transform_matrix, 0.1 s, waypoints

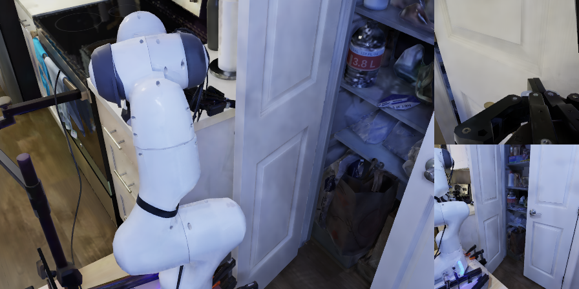R 407 -412 137, -52 -83 -19, -84 54 -3, 0. Camera -499 248 877, 65 -43 -63, -55 -83 0
matrix: -0.129 -0.844 -0.520 0.407 -0.146 0.535 -0.832 -0.412 0.981 -0.031 -0.192 0.137; gripper: 0.000

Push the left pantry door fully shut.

matrix: -0.137 -0.850 -0.508 0.378 -0.146 0.525 -0.839 -0.419 0.980 -0.041 -0.196 0.139
